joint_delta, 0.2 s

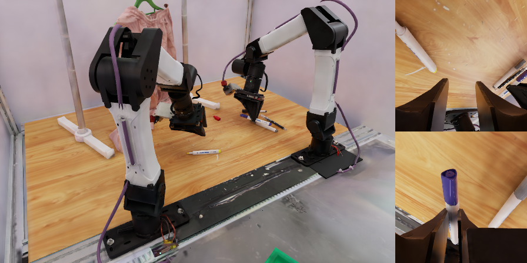R joints 11 98 65 -60 -20 -16, 233 -210 58, -13 33 -93, 42 -83 -36, 12. L joints -45 87 53 -29 2 -96, 222 23 82, 29 -35 -89, 71 -55 45, 31. Camera -422 409 532, 74 -43 -52, -50 -86 0

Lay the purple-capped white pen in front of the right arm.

R446450468509566471488 L496526548407473453501
